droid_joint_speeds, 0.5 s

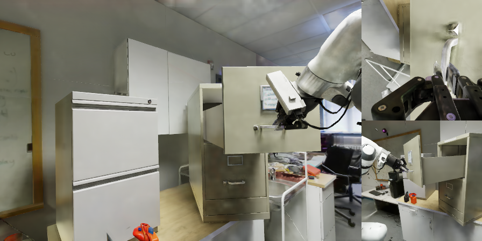R joints 27 -65 -7 -130 -45 103 136, 326 -88 538, 70 -38 -60, 51 -31 80, 12. Camera 43 514 555, 81 -58 2, -58 -81 -3

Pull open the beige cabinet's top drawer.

[-0.01, -0.10, 0.15, -0.01, 0.10, -0.13, 0.02, 0.99]
